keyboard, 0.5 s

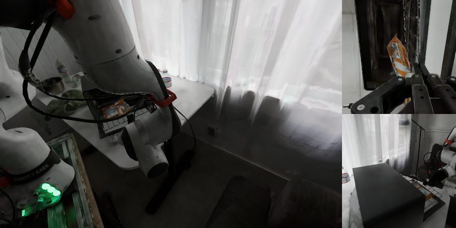R -224 466 554, -46 14 88, 8 99 -12, 5. Camera 565, -4 63 78, 100 7 0

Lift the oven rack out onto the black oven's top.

> f1 s2 x5
